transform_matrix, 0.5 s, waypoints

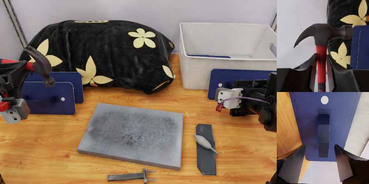R 392 -371 67, 90 13 -41, 41 0 91, 65. L 283 298 235, 75 -66 -1, -2 -1 -100, 22. Camera -155 -23 549, 75 4 -67, 3 -100 -2
right matrix: -0.123 0.414 0.902 0.392 0.991 0.000 0.135 -0.371 0.056 0.910 -0.411 0.067; gripper: 0.065
left matrix: -0.664 -0.015 0.747 0.283 -0.747 -0.008 -0.664 0.298 0.016 -1.000 -0.006 0.235; gripper: 0.022

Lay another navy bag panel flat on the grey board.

right matrix: -0.115 0.401 0.909 0.397 0.992 -0.005 0.127 -0.373 0.055 0.916 -0.397 0.073; gripper: 0.062
left matrix: -0.664 -0.013 0.747 0.283 -0.747 -0.006 -0.664 0.298 0.013 -1.000 -0.006 0.236; gripper: 0.000
